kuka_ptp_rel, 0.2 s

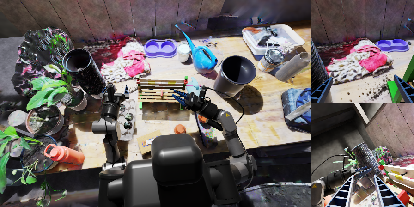R joints -10 -43 -2 -116 50 -39 48, 419 -97 307, 49 85 22, 80 -33 -50, 36. L joints -21 9 12 -129 -162 -66 -85, 535 222 237, 96 -13 -23, -13 -99 0, 101. Camera 19 30 1137, 39 -2 -92, -9 -100 -2

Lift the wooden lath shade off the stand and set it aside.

R: PTP_REL {A1 -1.83, A2 0.75, A3 7.45, A4 -3.39, A5 1.15, A6 11.64, A7 11.58}
R: GRIP(35.3)
